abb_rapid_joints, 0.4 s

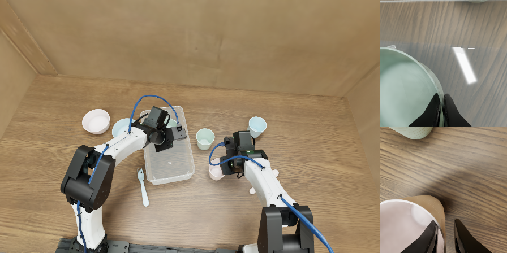R joints 7 92 56 -39 -8 -8, 327 -184 74, 24 16 -96, 30 -95 -8, 17. L joints -20 116 78 -26 12 49, 425 52 49, 30 -34 -89, -92 -34 -19, 6. Camera 19 -40 924, 48 1 -88, 7 -100 2
T_ROB_R: MoveAbsJ [7.0,92.3,56.4,-39.0,-7.5,-8.5], vmax, fine, tool0;
T_ROB_R: g_MoveTo 16.9;
T_ROB_L: MoveAbsJ [-19.8,115.9,78.2,-26.5,11.6,49.5], vmax, fine, tool0;
T_ROB_L: g_MoveTo 5.6;

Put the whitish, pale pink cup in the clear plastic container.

T_ROB_R: MoveAbsJ [7.0,92.1,55.6,-39.0,-7.2,-8.6], vmax, fine, tool0;
T_ROB_R: g_MoveTo 0.0;
T_ROB_L: MoveAbsJ [-19.7,113.2,78.3,-28.8,11.1,49.2], vmax, fine, tool0;
T_ROB_L: g_MoveTo 33.9;
